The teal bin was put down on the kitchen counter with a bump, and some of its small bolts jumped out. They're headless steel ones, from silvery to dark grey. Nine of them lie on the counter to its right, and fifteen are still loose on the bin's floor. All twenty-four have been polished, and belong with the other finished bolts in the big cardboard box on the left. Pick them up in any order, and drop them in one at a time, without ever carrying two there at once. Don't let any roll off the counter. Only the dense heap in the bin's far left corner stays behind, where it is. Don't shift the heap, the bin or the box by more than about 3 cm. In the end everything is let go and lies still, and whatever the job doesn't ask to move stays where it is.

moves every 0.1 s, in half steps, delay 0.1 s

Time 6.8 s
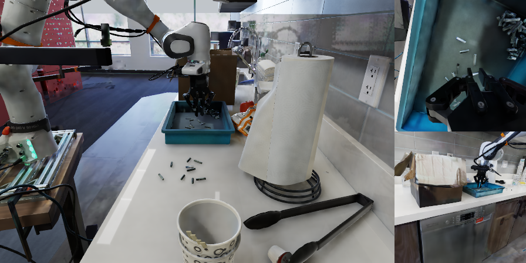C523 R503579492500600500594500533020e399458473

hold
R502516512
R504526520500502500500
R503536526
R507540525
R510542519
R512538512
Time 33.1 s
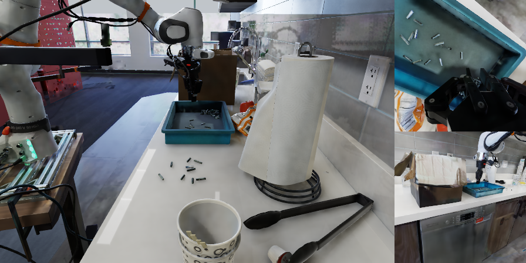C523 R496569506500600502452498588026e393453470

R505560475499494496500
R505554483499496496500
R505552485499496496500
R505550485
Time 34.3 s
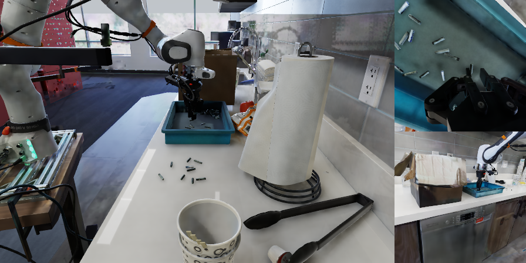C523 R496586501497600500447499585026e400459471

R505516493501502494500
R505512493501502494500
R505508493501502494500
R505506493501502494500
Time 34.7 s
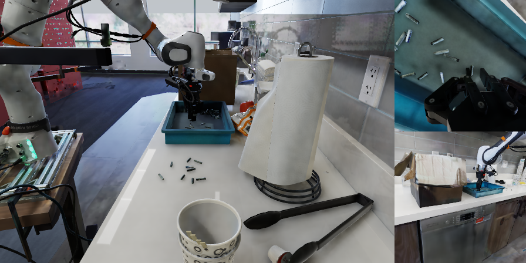C523 R496587501497600500447499585026e401459471

R503506493
R499504494
R497502496
R497502496
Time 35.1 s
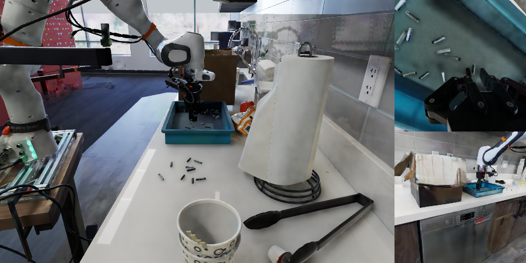C523 R497588501499600500448499585026e401459471

R497502496
R497502496
R497502496
R497502496
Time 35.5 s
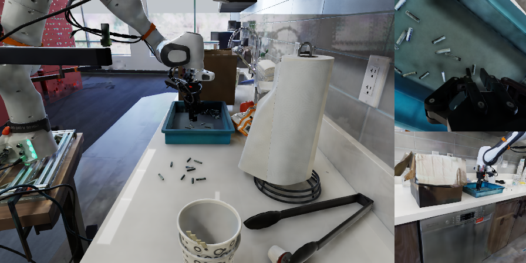C523 R497588501500600500448500585026e401459471

R497502496
R497502496
R497502496
R497502496500500500474
R497500496500500500474
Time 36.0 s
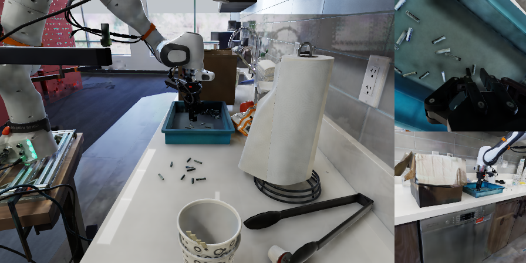C523 R497588501500600500448500585024e401459471

R496502499500500500478
R496502503500500500488
R499480504500500500495
R499460504
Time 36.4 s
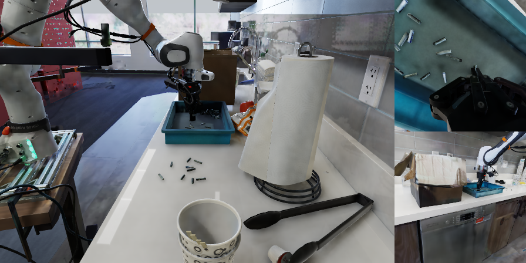C523 R497588500500600500448500585005e400458471

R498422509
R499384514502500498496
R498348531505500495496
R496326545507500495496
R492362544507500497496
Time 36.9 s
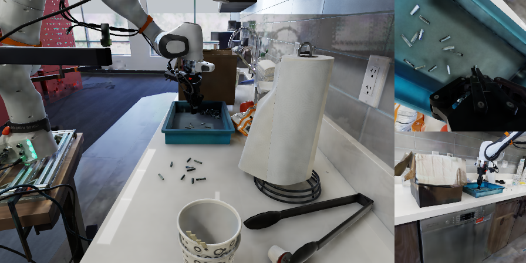C523 R498576500503600500448502586004e395455470

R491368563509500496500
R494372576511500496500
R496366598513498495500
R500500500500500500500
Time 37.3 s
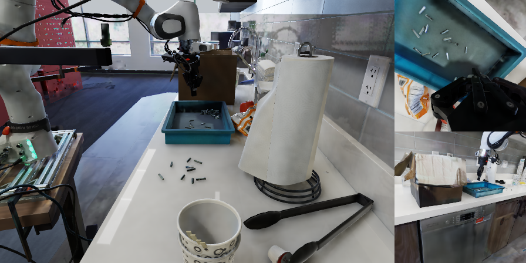C523 R498559505508600502448502586000e388450469

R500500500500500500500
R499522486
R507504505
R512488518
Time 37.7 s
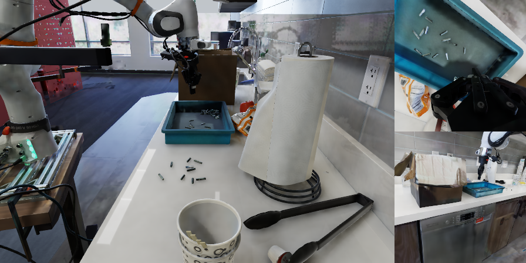C523 R497559504508600502449503586000e386449469

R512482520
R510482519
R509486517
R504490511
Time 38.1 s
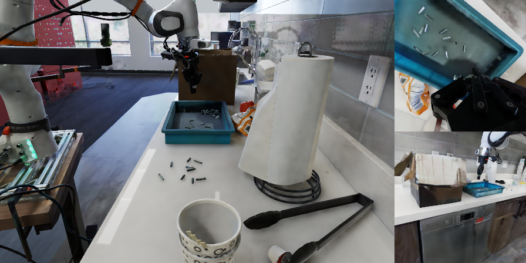C523 R498558505509600502449503586000e386449469

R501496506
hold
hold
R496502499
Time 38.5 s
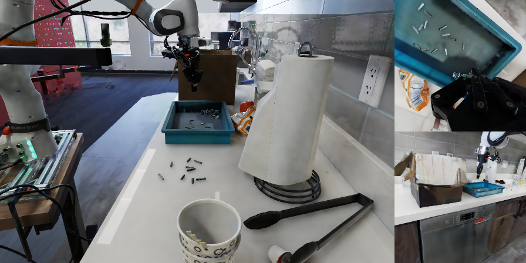C523 R499557507510599503448503586000e386449469

R500522480499500506520
R503542463498500509520
R506566458498500513517
R507580464498500513507
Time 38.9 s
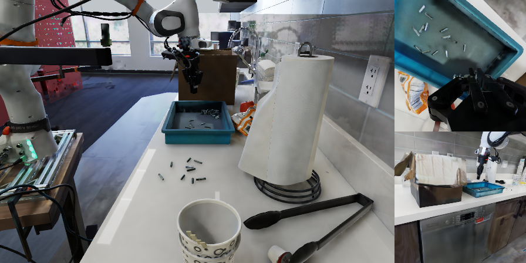C523 R498559504508600502448503585017e387450469

R509580474498500513500
R510566486500500508500
R511552494499500506500
R511542496
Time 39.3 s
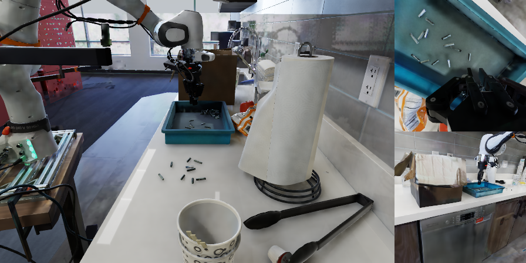C523 R498570501502600500448501585021e393453469

R513534495
R513530493500500502500
R513526493
R513524493
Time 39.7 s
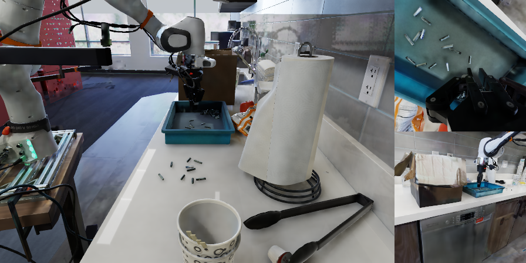C523 R498575501499600500447500585021e396455470

R513524493
R513524493
R513522493500500498500
R513516495
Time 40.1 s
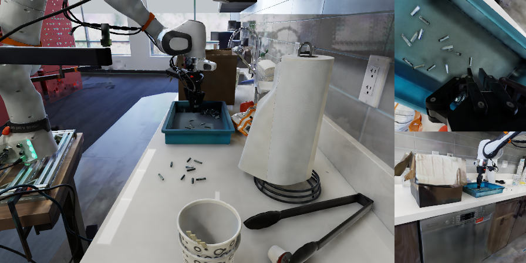C523 R498578501498600500447499585021e398456470

R515510495
R515506495
R513506493
R513506493
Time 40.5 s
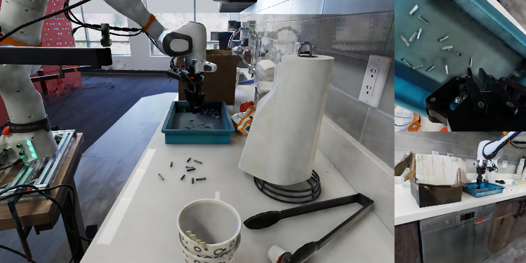C523 R498579501497600500447499585021e398457470

R511506494
R507506495
R506502497
R502500498
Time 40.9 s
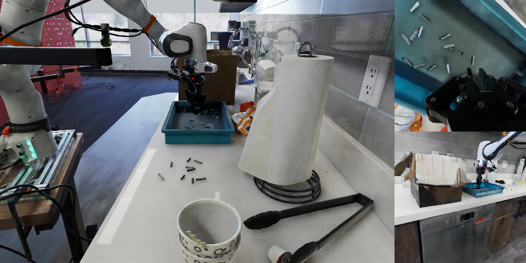C523 R499580500499600500447499585021e399457470

hold
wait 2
R489516498
R480532493
R480542493
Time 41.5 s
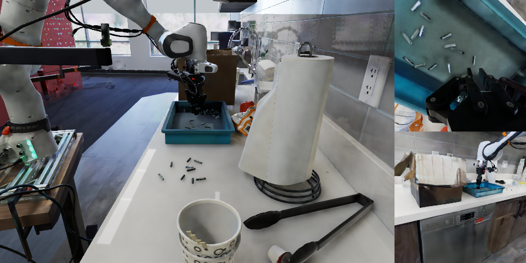C523 R500580500499600500447500585021e399458470

R480546493
R483538495
R487530496
R489518496
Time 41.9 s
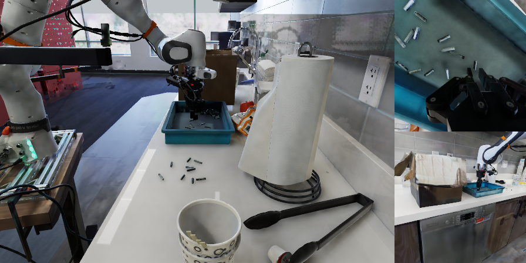C523 R498586499499600500447500585021e401459470

R489512496
R489506496
R489504496
R489504496
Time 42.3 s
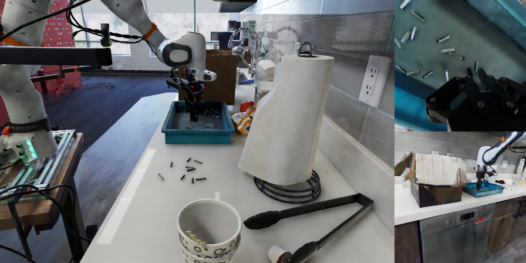C523 R498588499499600500447500585021e401460470

R489504496
R489502496500500500480
R489500496500500500480
R487500498500500502484
R488500500500500502493
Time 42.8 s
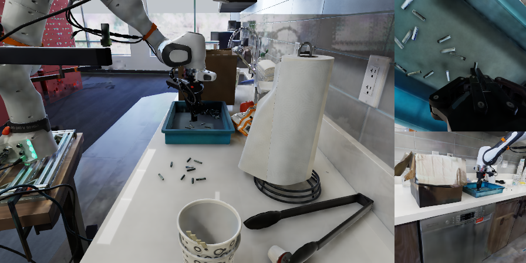C523 R499588499500600500447500585006e401460470

R488482500
R488464500
R487424507502500500500
R488388510
R484354523506500499496
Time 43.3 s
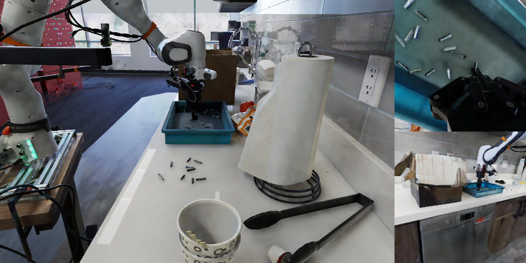C523 R499585499501600500447501585005e400458470

R481334538507500497496
R482332558509502496496
R481338573511502496496
R484352590513502495496
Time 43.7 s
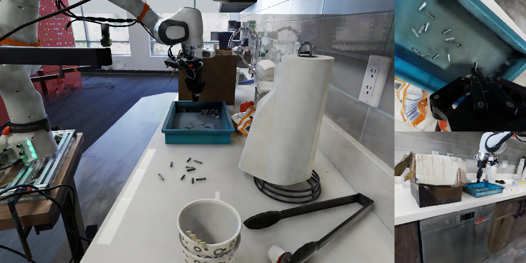C523 R500564504506600502446501584005e391452469

R487362602513502493496
R489374614513502493496
R488382622513504493496
R489390628515504493496
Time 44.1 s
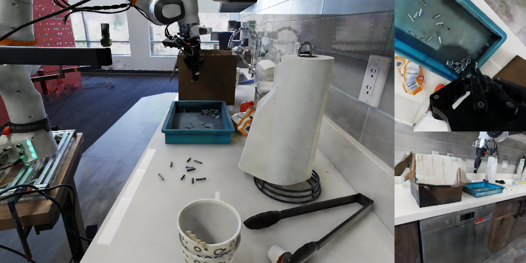C523 R501544517513599508446501584005e384448470

R492394632515504493496
R493400636515502493496
R495404637515502493496
R496408639515502493496
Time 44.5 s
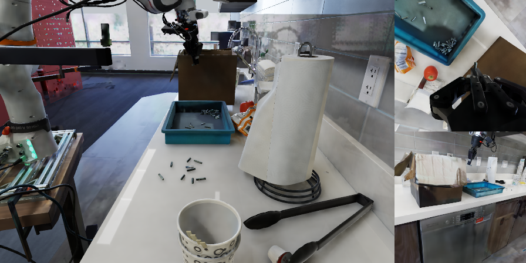C523 R501530536521597514446500584005e382447472

R500412640515502493496
R504428629511502496496
R510442618509502496496
R513458603507504497496
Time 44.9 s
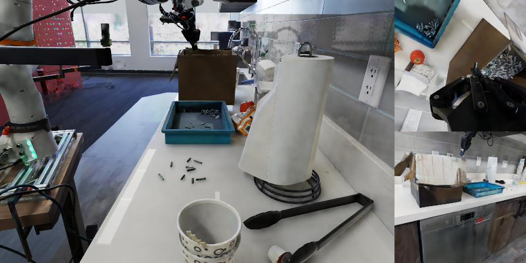C523 R500517554527594521445497584005e381448475

R515472599506504499496
R514478595506502499496
R513484589
R510486577504502499496
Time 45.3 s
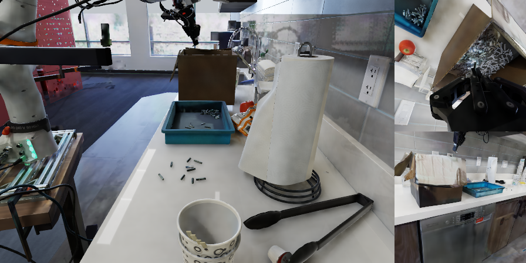C523 R501513567530592524445496584005e385451479

R510490565
R508492555
R507494548
R504494542502502502496
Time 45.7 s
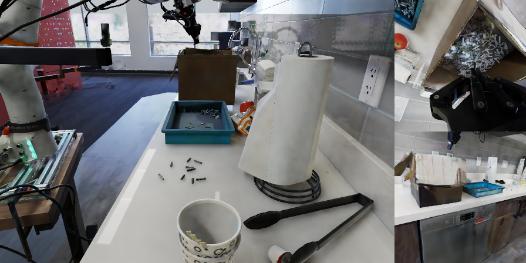C523 R502512576532591526445496583005e388453483

R503496536
R500494533
R500494533
R500494533
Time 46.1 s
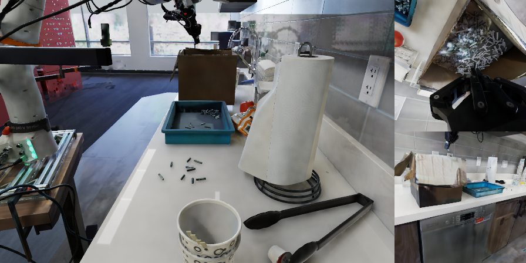C523 R503512579532591527445495583005e389455484

R499496529
R500498522
R499498516
R498496513
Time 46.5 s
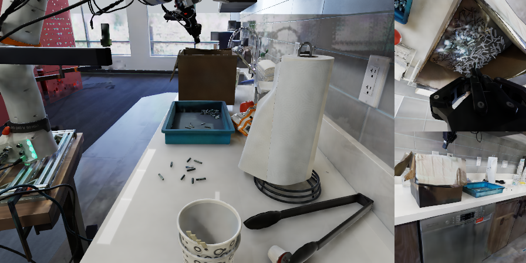C523 R503512582533590527445495583005e390456486

R496496511
R494496509
R496498509
R497498507
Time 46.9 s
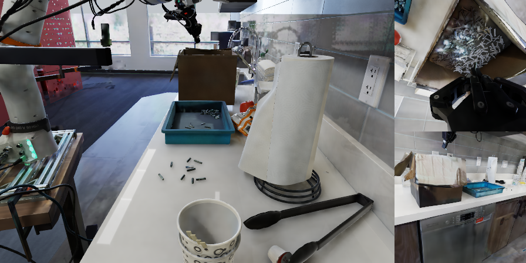C523 R503511583532591527445495584005e391457486

hold
hold
hold
hold
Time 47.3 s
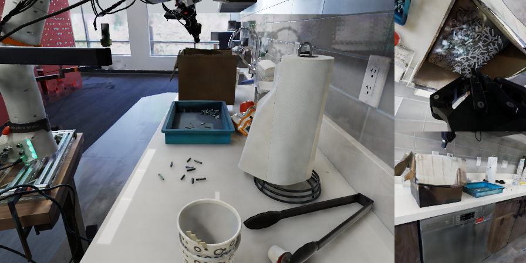C523 R503511584531591526446494584005e392457487

hold
hold
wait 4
R498500490498500500522
R499500482498500502522
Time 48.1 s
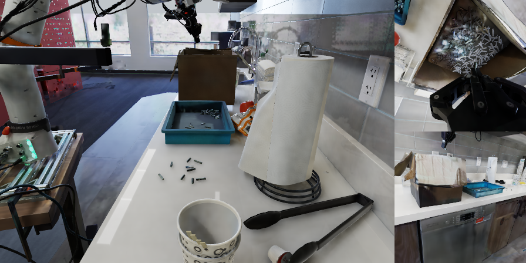C523 R503511584531591526446494584006e392457487

R501500453494500503519
R502500426495498505510
R504500404493496507500
R499502388493494507500
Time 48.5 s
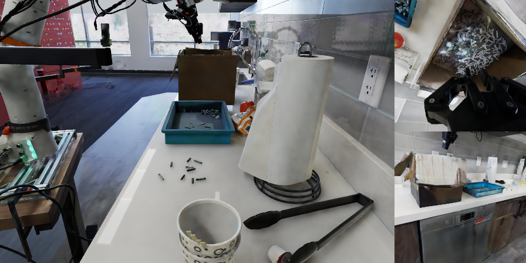C523 R505512579530592524447496585026e392457486

R490504390496494509500
R484516393496494509500
R479526398496494509500
R478532402496494509500
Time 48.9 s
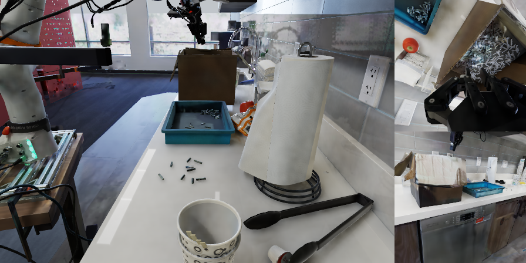C523 R508512564528594521446497584026e391455481

R477546409496494509500
R478554413496494511500
R479558419496494511500
R479562421496492509500
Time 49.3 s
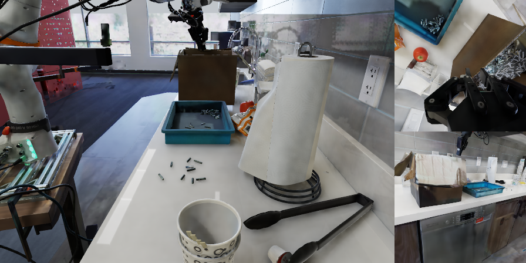C523 R508519551523596517446498584026e389453478

R481564422496492509500
R482562426498492509500
R484560428498494509500
R486560427499494506500
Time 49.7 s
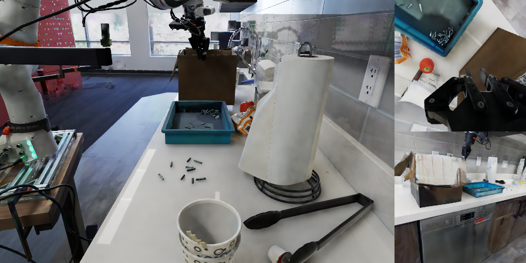C523 R508529540518598512444500583026e390452475

R489558431499494506500
R491562430499494506500
R493564432499494506500
R496564436501494506500
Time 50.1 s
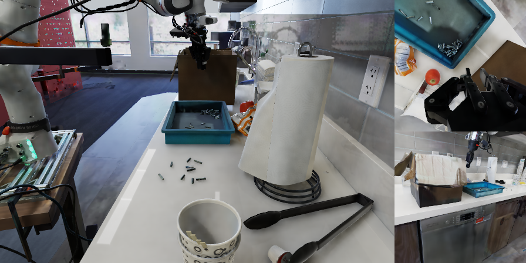C523 R507538528513599508443500582026e391453473

R500566435501494504500
R504570436501494504500
R505568438501494504500
R507570438501494504500
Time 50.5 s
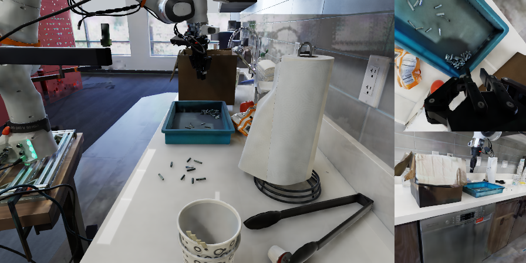C523 R507547518508600505442500581026e392453472

R507572438501494504500
R507570440501494504500
R509572437500494502500
R509574437500494502500
